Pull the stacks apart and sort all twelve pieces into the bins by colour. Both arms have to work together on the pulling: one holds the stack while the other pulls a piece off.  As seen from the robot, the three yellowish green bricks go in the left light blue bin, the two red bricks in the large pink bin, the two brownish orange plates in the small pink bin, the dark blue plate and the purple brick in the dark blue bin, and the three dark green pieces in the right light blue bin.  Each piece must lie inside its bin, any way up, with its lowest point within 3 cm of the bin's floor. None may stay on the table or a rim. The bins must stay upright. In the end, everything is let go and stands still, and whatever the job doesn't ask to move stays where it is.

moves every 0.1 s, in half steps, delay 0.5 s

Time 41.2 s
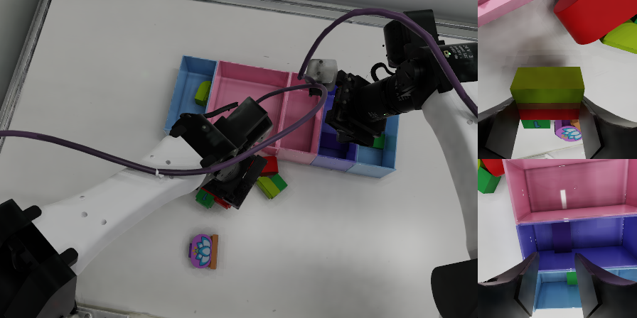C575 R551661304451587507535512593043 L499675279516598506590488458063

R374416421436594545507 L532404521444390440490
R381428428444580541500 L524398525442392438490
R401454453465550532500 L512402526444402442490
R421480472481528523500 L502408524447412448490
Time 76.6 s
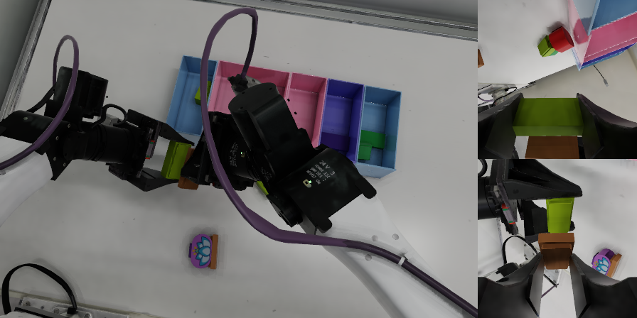C575 R490641280435569531574568503031 L482657287563577510529465589063

L504496499
hold
hold
hold
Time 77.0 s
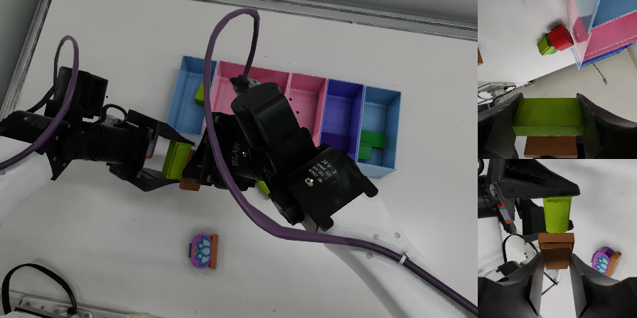C575 R490641280434569530573568503031 L483657287564576509529465589063

hold
hold
R525512502516478483490
R549528504531458465490
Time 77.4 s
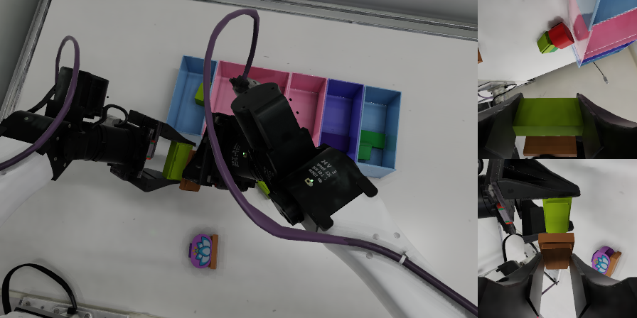C575 R490641280434569530573568503031 L483656286565576509529465589063

R592540528552428443490
R620544554568408429490
R639546583573394422490 L485512506493490519490
R646566592570386416490 L472528513484482537490
R646578590559382414490 L459534535480472564490
R644578589553376413490 L450540556479464582490
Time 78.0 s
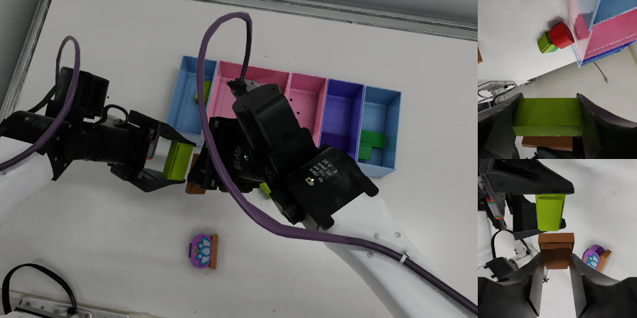C575 R494643279437573527578560518031 L483656286565576509529465589063

R635566598550382421490 L451540573482462592490
R624558608549388427490 L447536575487462595490
R598562592534420446490 L447532573494464592490
R574570571518452463490 L445526574500468591490
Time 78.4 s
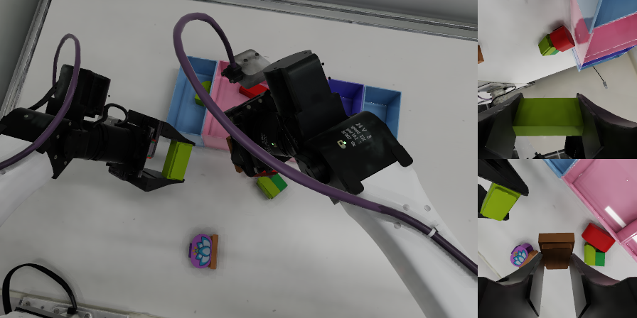C575 R513645292449581529570520568031 L482656288557582509528471591063

R540580546509474478490 L446524569506470588490
R517584534506486487490 L448520571509474586490
R508588523505490491490 L460520577518476574490
R508594515501494492490 L471516588524480565490
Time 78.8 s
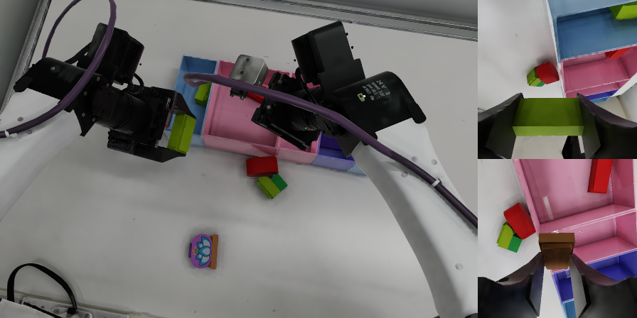C575 R530651307462588528531483594031 L482657302523597511523483596063

R508586513499496492490 L483534574522484547490
R508580511499498492490 L493550560517490534490
R507574509497498492490 L487576532510492525490
R511578502495498493490 L486588525509494519490
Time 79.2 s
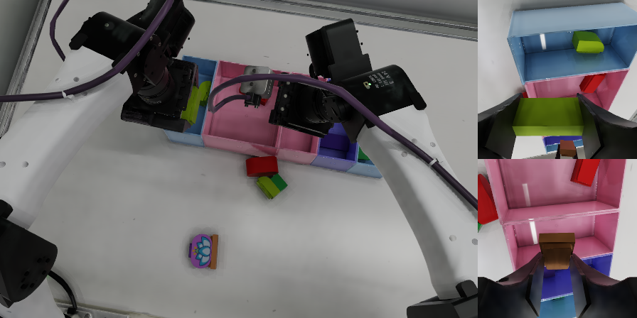C575 R534660310465589527521479596031 L483658315491598519519483597063

R510570500493498491490 L480588511507496517490
R512564498493498491490 L478586499501496520490
R510552500494498491514 L478564499501498518490
R510548500495498493514 L475562494497498521490
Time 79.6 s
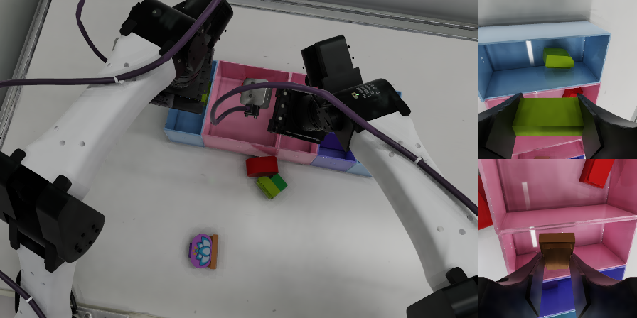C575 R535667310465590527519479596031 L485663324478594525518478596063

R510548500495498493513 L475562494497498519514
R510544500495498493500 L475562494495498519514
R509540503495500493500 L475562494495498519513
R509540503495500493500 L477546496497498517500
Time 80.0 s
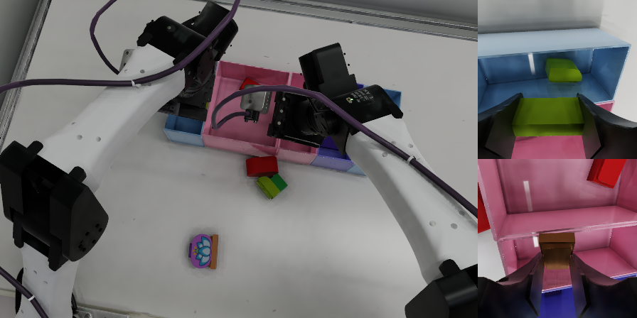C575 R535670310465590526519480596031 L485670324476593526517478596063

R508538501495500493500 L480532499500498514500
R508526501497500494500 L481530497500498514500
R504508501 L482526499500498512500
R503496504 L486518500500500510500
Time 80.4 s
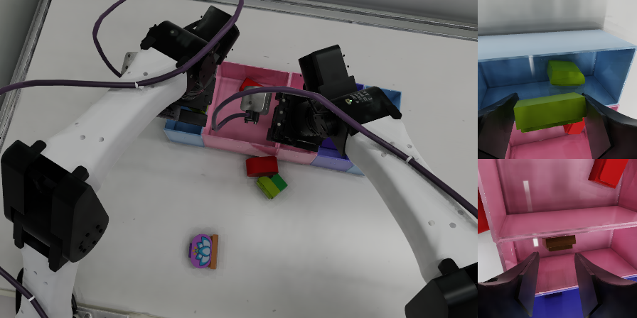C575 R535672310465590526519479596043 L485674323474593525518479596076

R500496502 L492508501
R500496500 L494502501
R500496500 L494502501
R500496500 L496502501
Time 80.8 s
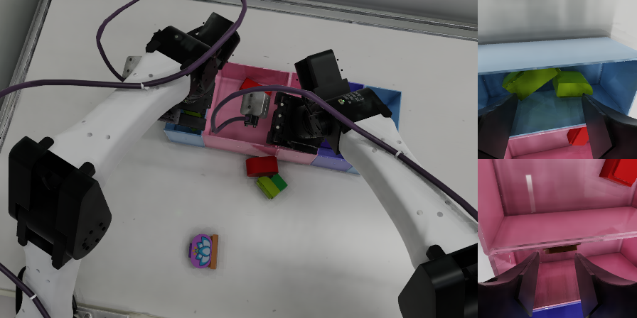C575 R536677310468592524518482597043 L483677323470592524518480596076

R500496500 L496502501
R500496500 L496502501
R500496500 L496502501
R500496500 L496502501
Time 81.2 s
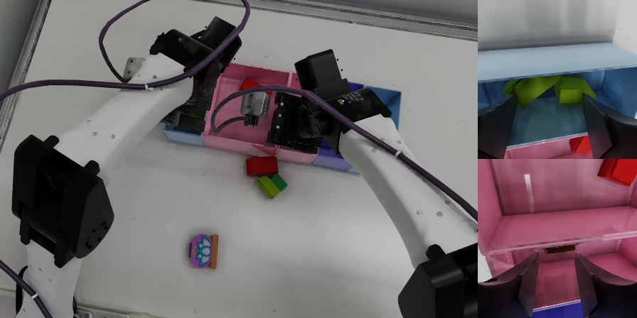C575 R536677310469592524518481596043 L483677323469592525519480596076

L496502501
R500496500 L496502501
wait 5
L491494493496500503500
L485486484493500505500
R500492490496500499500 L482456477491500506500
R503486481491500497500 L481428467487502506500
R504462477489502498500 L481394481494504501500
R505438479489504498500 L482368499505508493500
R500404498500522500500 L445374501509508493500
R495382509509540503500 L410380494509506493500
R479386509518574511505 L400390483509500493500
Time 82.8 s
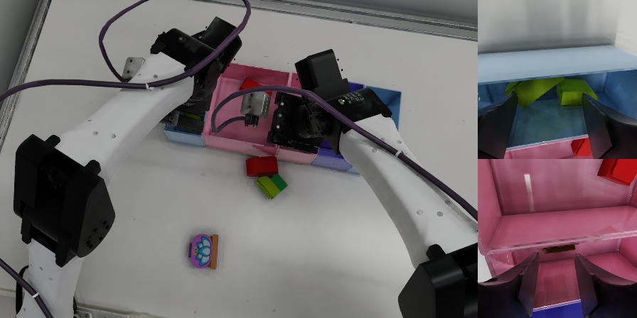C575 R536677309469592523518482597043 L481676321466591522519484597076

R461388508527604520505 L412400480509496491500
R439410498536622533521 L455426483509500491500
R421436488539630544518 L488450486507504491500
R420470480539626557530 L508462489507506491500
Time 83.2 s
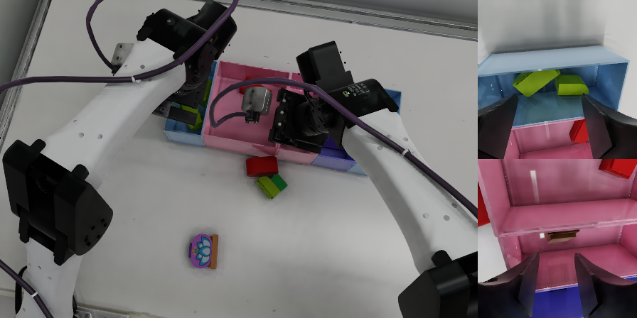C575 R537670309471593522524484596043 L475667322465591522521485597076

R425482488543624566519 L511462492507504491500
R439500483541610566518 L511458492509504491500
R444506479540596562507 L511456492509504491500
R457510472529564544500 L511458494509504491500
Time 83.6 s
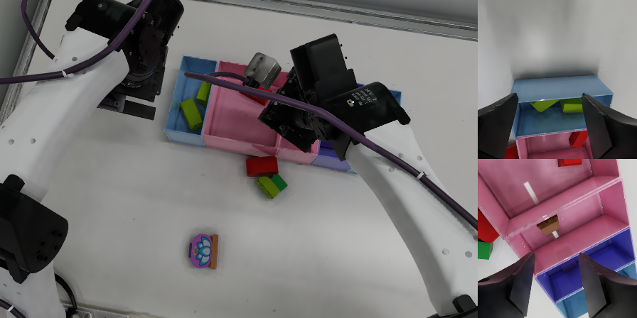C575 R532658306479587544566479572065 L462659320464591521517485597076

R467514471520538525500 L511462494507504491500
R478496491515522516500 L512478496505502493500
R487484506514514510500 L510496496
R490474514513510508500 L508510497
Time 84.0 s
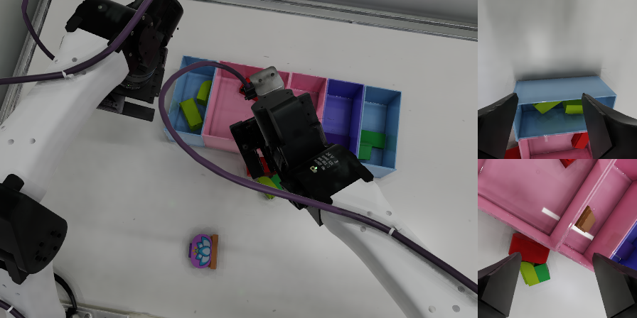C575 R524664296489578561595491529088 L462659320464591521518485597076

R492474513513508506500 L506512497
R494476511513506504500 L504510499
R494476511512506502500 L502506502
R493478509511504502500 L500504502
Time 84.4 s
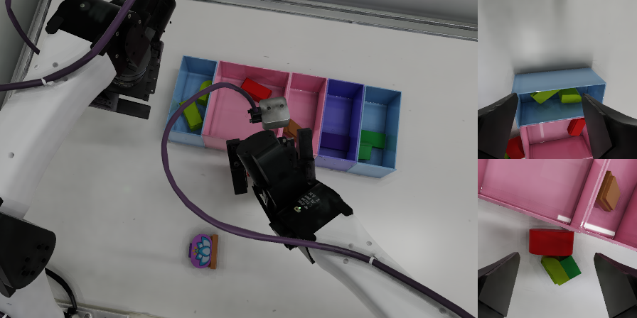C575 R521669291491576564599499516088 L463652320468591526518479596076

R495486505506502501500 L500504502
R496496503 L498504502
L498504502
L498504502
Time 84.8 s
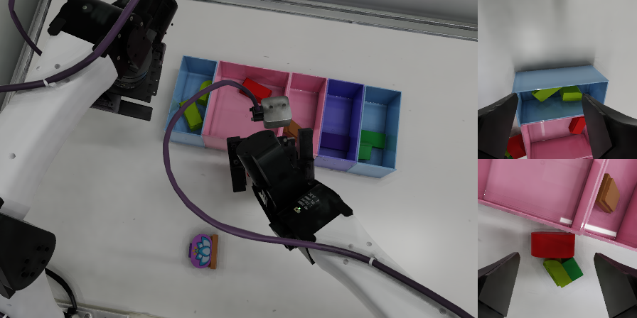C575 R520667292491574567599500513088 L464653319469592525518480596076

L498504502
L498504502
L498504502
L498504502
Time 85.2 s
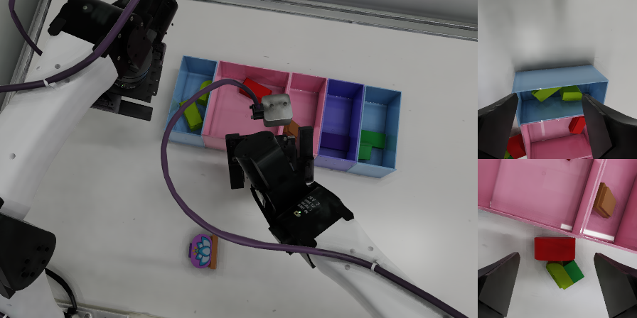C575 R520665293492572569599500512088 L464653319469592525519480596076

L498504502
hold
hold
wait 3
R497504505502504502500
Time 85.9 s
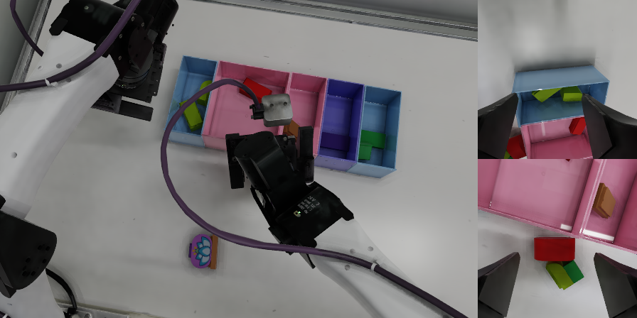C575 R520665293492572569599500512088 L464654319468592524519481596076

R493506509505508503500
R490520512505508503500
R486536516505508503500
R492554515502506502500
R497568509
R505568503
R506566501
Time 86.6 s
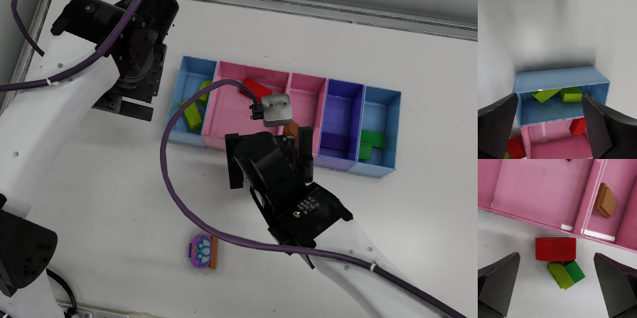C575 R519665293491571570599501511088 L464654319468592524519481596076

R506562501
R506562501500504498500
R510558496497504496500
R513554492495504495500
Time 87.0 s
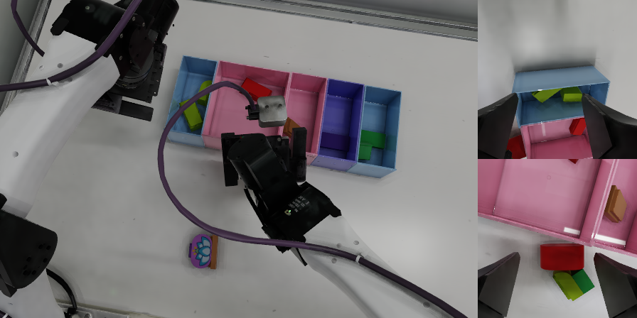C575 R517671294491570571599502510088 L464654319468592525519481596076

R513542492495504495500
R511532494497502496500
R510528496
R510526496
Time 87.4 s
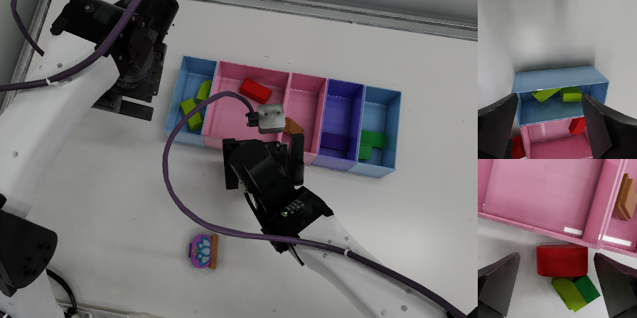C575 R517677294491570571599502510088 L464654319468592525519481596076

R511526494497502496500
R511526494495502495500
R511524494495502495460
R508518497497502496460
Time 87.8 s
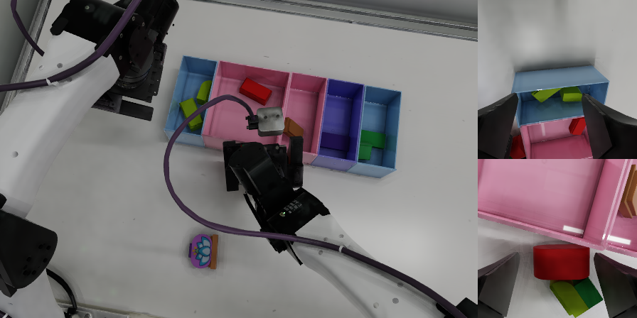C575 R518679294492570570599502510088 L464654319468592525518481596076

R506508499500502498460
R504504499500502498460
R504504497498502498460
R504504497498502498460
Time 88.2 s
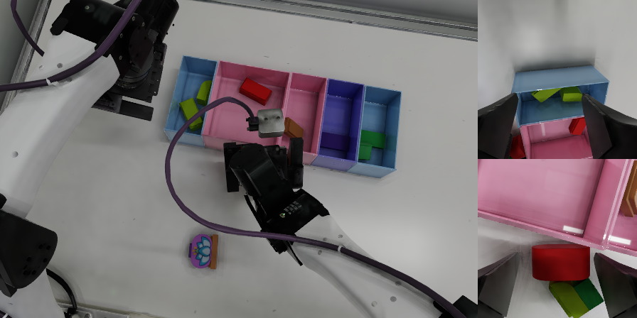C575 R518682293492571570600501510077 L464654319468592525518481596076

R504504497
R504504497
R504504497
R502504498
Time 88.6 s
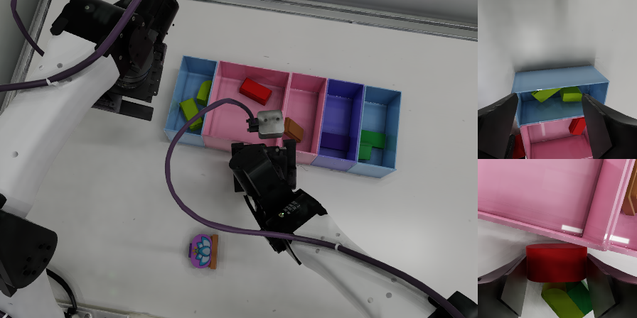C575 R518682293493571570600500509063 L464654319468592525518481596076

R504504497
R502504498
R504504497
R502504498
R502504498
R502504498
R502504498
R502502498
R502504498
R510498486493500495490
R516494475489500492490
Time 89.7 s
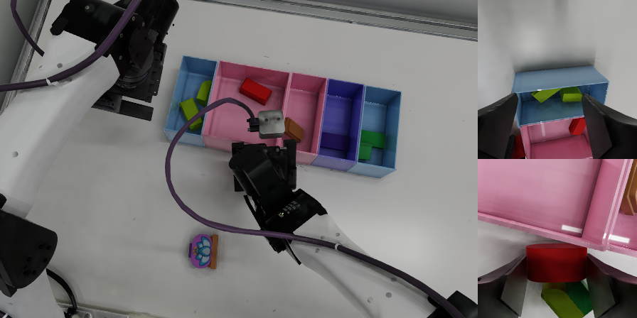C575 R518682293494571570600500508063 L464654319468592525518480596076

R520460460486500490490
R520426448484498488490
R506382450489492492490
R487338468496486501490
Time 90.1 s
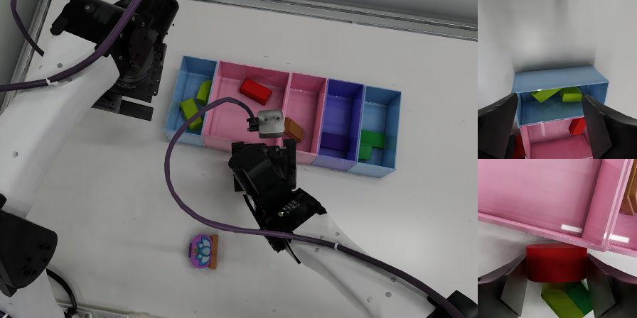C575 R518682293494571570600500508063 L464654319468592525518480596076

R453326534508476513490
R436334581513466520490
R432380620513460520490
R439432639510458515490
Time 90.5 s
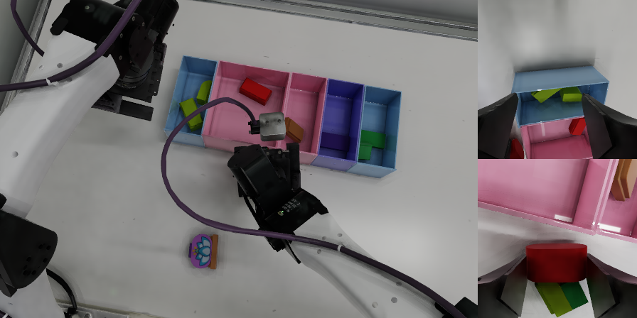C575 R523681286501579561599492509063 L464654319468592525518480596076

R452480645510464511490
R454492643512468512490
R454494619521476515490
R455490600527482520490
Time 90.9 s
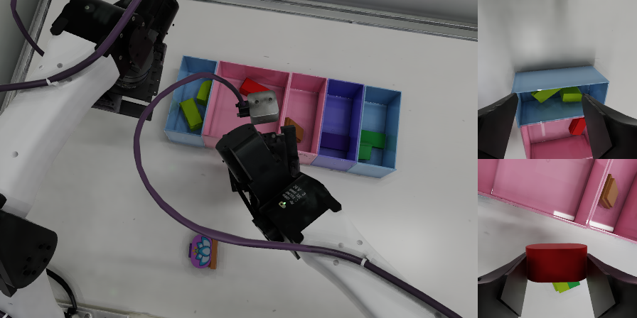C575 R514657295490576564598497519063 L464654319468592525518480596076

R462510565525488518490
R463522550525490518490
R475532534521492515490
R483542521514492512490
